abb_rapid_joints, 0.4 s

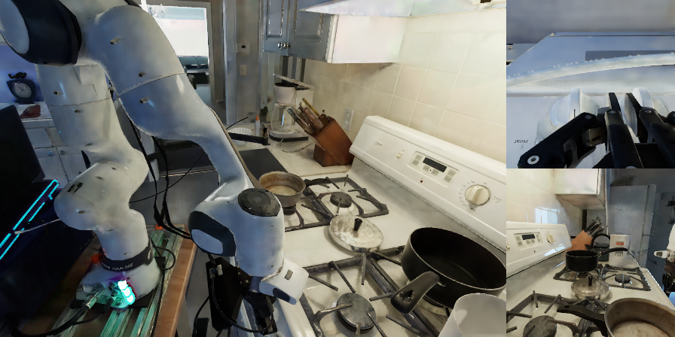R joints -5 -4 -21 -159 3 158 -40, 355 -169 -42, 4 1 -100, -26 97 0, 13. Camera 322 -502 532, 2 88 -47, 100 -2 1
MoveAbsJ [-5.4,-4.2,-20.8,-159.2,2.7,158.1,-40.1], vmax, fine, tool0;
g_MoveTo 13.2;

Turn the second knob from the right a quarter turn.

MoveAbsJ [-5.1,-5.8,-20.1,-160.9,1.1,158.3,-37.7], vmax, fine, tool0;
g_MoveTo 13.9;
